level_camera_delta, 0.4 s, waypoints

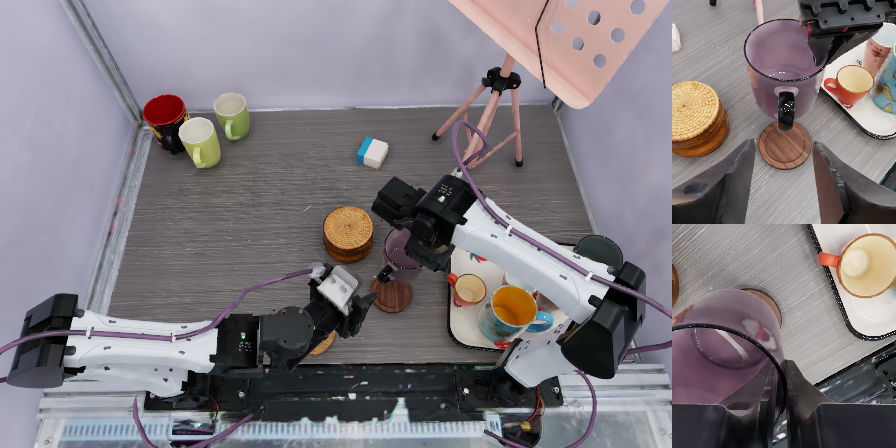R 152 771 371, 25 90 36, 83 0 -56, 7. L 27 733 301, 69 14 71, 72 0 -69, 43. Camera 951, -2 86 50, 100 2 0

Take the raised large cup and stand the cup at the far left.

R493502497498498502493 L500500500500500500499
